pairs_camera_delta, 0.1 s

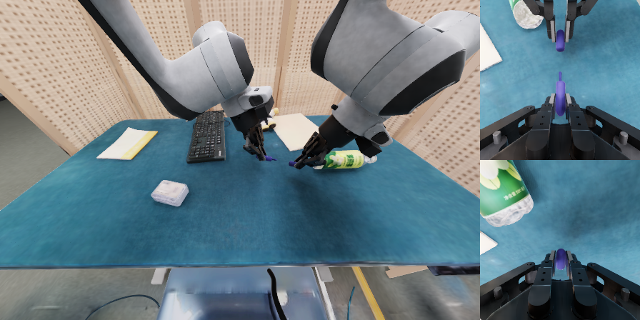R 186 6 436, -38 58 72, -32 65 -69, 15. L 70 -20 464, 42 75 50, -32 64 -70, 13. Camera 371, -2 -74 -67

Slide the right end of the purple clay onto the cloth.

R: grip=-15 | L: position x=-1 y=+1 z=+1 rotation rx=+0.0 ry=-0.1 rz=+0.0 grip=-13
